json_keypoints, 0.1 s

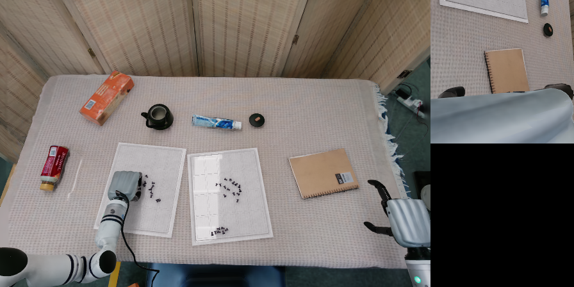R 332 -424 196, 49 42 -77, 85 -5 52, 103, tips -17 69 145, -20 159 147, -29 79 93, -42 84 75, -56 85 63. L 437 258 9, 7 -30 -95, 100 1 7, 17, tips 6 98 114, 25 117 142, 24 81 82, 39 86 72, 57 83 68. Camera 208 -20 875, 42 1 -91, -2 -100 -2
{"right": {"points": [273.8, -474.8, 288.1, 279.5, -421.6, 164.3, 384.7, -427.2, 227.9], "thumb": [-17.5, 68.8, 144.5], "index": [-19.6, 159.3, 146.6], "middle": [-29.0, 79.2, 93.1], "ring": [-41.9, 84.1, 75.3], "little": [-56.4, 85.3, 63.2]}, "left": {"points": [429.2, 294.1, 122.9, 455.8, 257.7, 10.1, 419.0, 257.4, 7.6], "thumb": [5.7, 98.3, 114.0], "index": [24.9, 117.5, 142.2], "middle": [23.5, 80.6, 82.1], "ring": [39.1, 85.9, 72.4], "little": [57.3, 83.0, 67.8]}}

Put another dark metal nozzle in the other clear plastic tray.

{"right": {"thumb": [-17.4, 68.8, 144.5], "middle": [-28.9, 79.2, 93.0]}, "left": {"points": [429.5, 294.1, 120.9, 455.7, 257.7, 8.2, 419.5, 257.4, 5.7], "thumb": [5.5, 98.5, 113.5], "index": [24.9, 116.8, 142.0], "ring": [39.1, 85.9, 72.3], "little": [57.2, 83.0, 67.8]}}
